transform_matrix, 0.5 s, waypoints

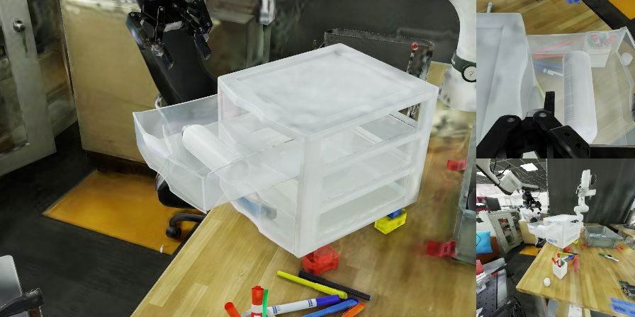R 526 210 389, 10 -76 -65, -99 -11 -2, 62. Camera 188 -630 760, 39 75 -53, 89 -46 0
matrix: 0.058 -0.994 0.097 0.526 -0.645 -0.111 -0.756 0.210 0.762 -0.019 -0.648 0.389; gripper: 0.062

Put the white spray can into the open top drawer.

matrix: 0.080 -0.994 0.075 0.521 -0.657 -0.109 -0.746 0.210 0.750 0.010 -0.662 0.388; gripper: 0.061
